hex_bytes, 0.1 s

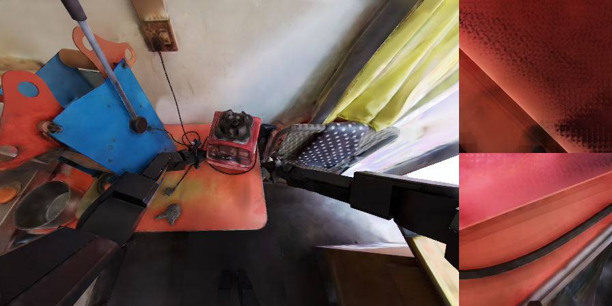R 166 642 306, -65 50 57, 66 -1 75, 0. L -104 636 365, 74 46 49, 58 -7 -81, 0. Base. Camera 1381, 0 86 50, 100 0 0

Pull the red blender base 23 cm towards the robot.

8257C980682F81A80BFFF800800800800800800FFF800800800
